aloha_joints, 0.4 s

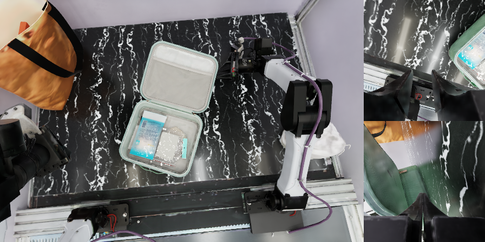R joints -2 147 103 -21 -69 33, 492 -158 40, 20 93 -32, -16 -29 -94, 0. L joints -3 63 77 -77 -11 -21, 208 319 250, 45 17 -87, 36 -93 0, 30. Camera 146 3 768, 22 -2 -97, -9 -100 0
[-0.053, 1.101, 1.336, -1.336, -0.188, -0.360, 0.34, -0.040, 2.557, 1.806, -0.369, -1.201, 0.579, 0.00]

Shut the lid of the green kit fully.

[-0.053, 1.101, 1.336, -1.336, -0.188, -0.360, 0.34, -0.041, 2.504, 1.812, -0.356, -1.272, 0.566, 0.00]
